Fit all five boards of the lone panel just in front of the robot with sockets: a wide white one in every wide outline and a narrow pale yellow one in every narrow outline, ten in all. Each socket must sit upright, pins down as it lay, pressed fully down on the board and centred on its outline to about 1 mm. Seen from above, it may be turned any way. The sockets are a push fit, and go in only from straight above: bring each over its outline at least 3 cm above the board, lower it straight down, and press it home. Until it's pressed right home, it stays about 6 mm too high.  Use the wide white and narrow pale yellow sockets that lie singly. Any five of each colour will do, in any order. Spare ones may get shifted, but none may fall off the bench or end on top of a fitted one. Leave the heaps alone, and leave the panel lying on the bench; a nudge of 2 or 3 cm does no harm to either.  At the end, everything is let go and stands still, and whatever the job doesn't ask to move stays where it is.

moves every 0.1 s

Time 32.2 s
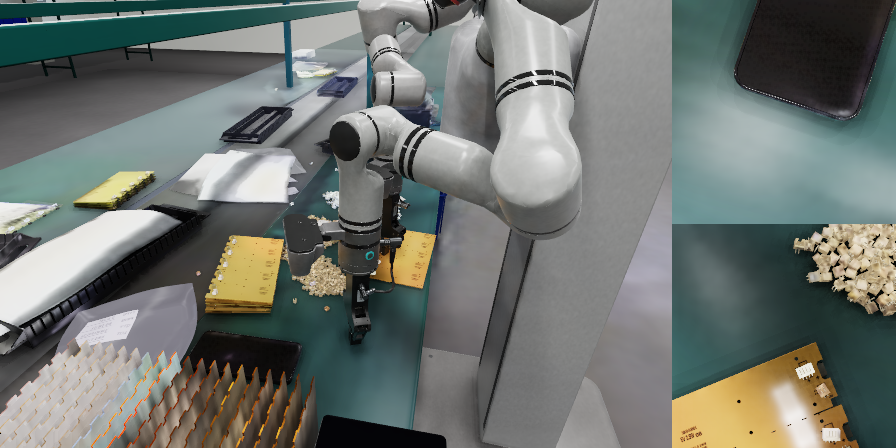C529 R524619437500600500423500564009e521517485 L507620375499600500483500599004e545541339

R500498500500500500509
R501499500500500500506
R502500499
hold
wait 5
R500495501 L500494499
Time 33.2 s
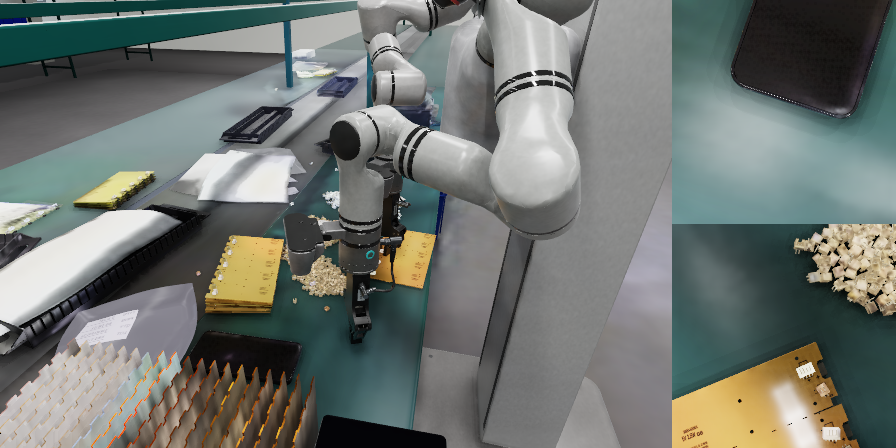C529 R524618437500600500423500564016e520516486 L507620375500600500483500599004e544541339

R500490500 L500489499
R499485511500505500500 L501482506500506500496
R500482522500510500500 L503477514500512500496
R499485542500517500500 L505481527500522500496
R500490555500522500500 L508487535499530500496
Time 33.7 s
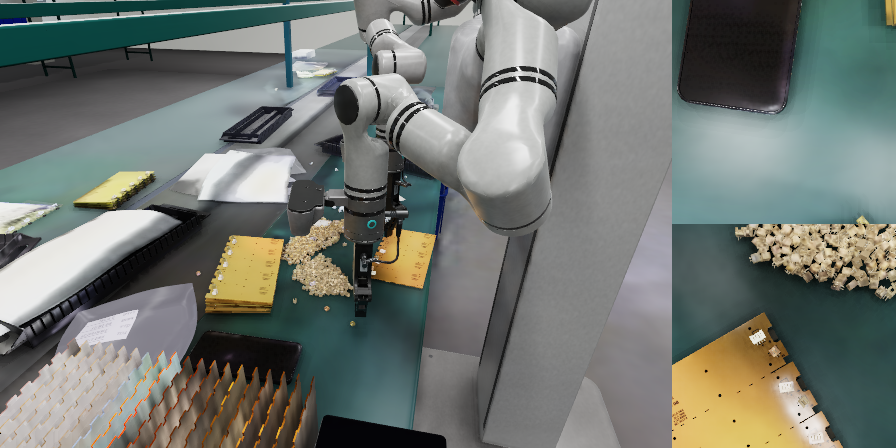C529 R525611449500600500436500577016e519512498 L509611383500600500507500600004e537540341

R499496564501525500500 L509492542500533500496
R499498563500526501500 L508496542501534501496
R500500564500526501500e525506568 L509498543501534501496
R500501565500526500500e534508568 L509499543500533500496
R502502566500528500500 L509499544501534500496
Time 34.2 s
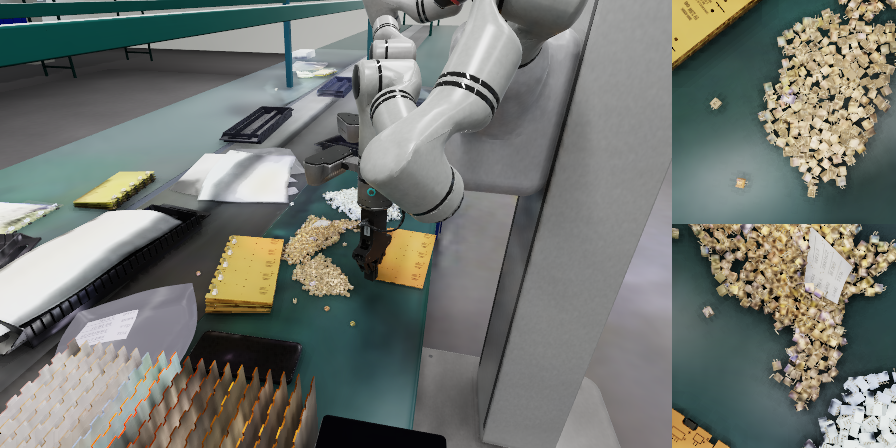C529 R526611481500600500477500597016e529512530 L515610405500600500564500577004e520543356

R502502566500528500500 L509499544501534500496
R502501565500527500500 L510500544500533500496
R502501566501527500500e552491543 L510500544500533500496
R503501566501527500500e553492535 L511499544501534500496e476491546
R505502567501528499500 L511499545501534500496e479488547
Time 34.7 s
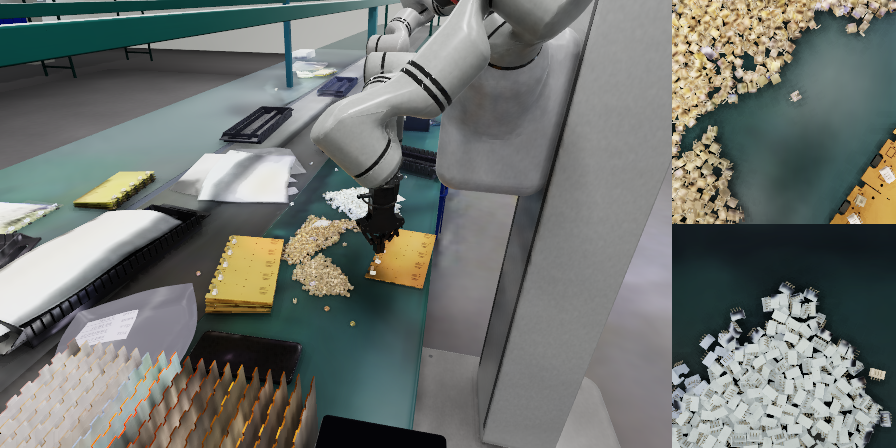C529 R527611513500600499525501597016e553507553 L520610426500600500597500525004e507542378

R505502564501526500500 L510499543500532500496
R504501561501525500500 L511499541501531500496
R504501543500518500500 L508500529501522500496
R501500527500512500500e516499504 L505500517500512500496
R500500511500506500500 L502500507500505500496e495492510
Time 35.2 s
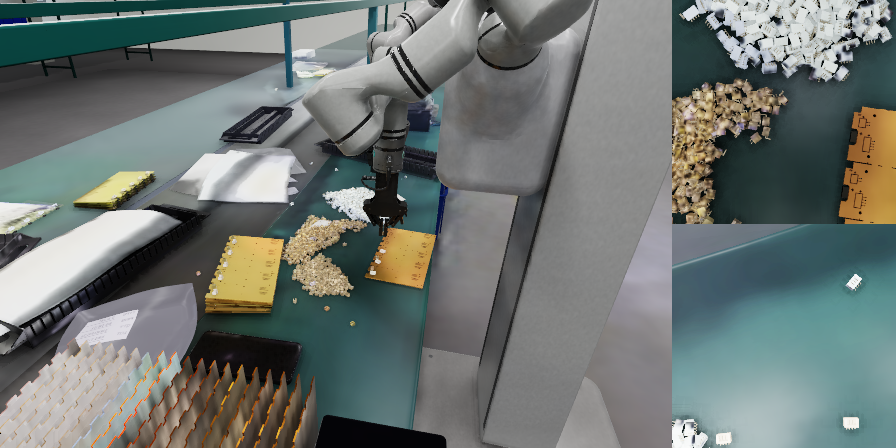C529 R528612535500600500554500584016e566502558 L524610441500600500599500486004e503538394

R502501504 L502500503e495494504
hold
hold
hold
R495504503 L498504500
R490508506 L498508500
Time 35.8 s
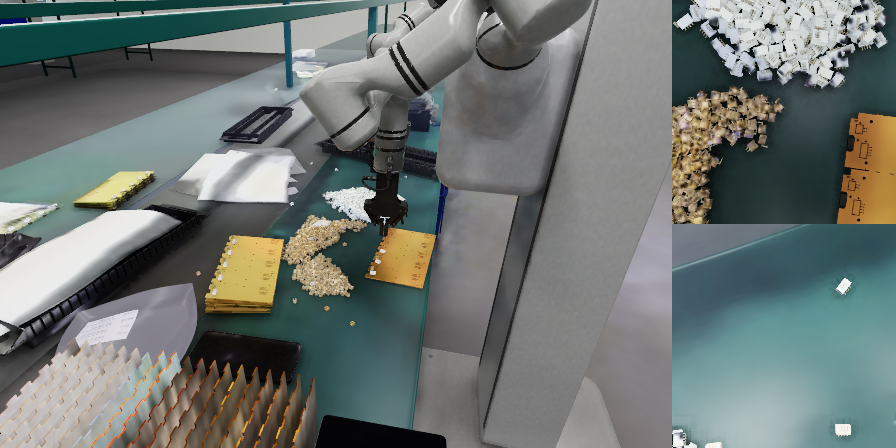C529 R527613537500600500555500584016e566503558 L524611442500600501599500485004e502537395

R485513508 L498511499
R484518509 L499512499
R487515506 L500511500e497496500
R491511502 L501509500e496495502
R495507500 L498508500
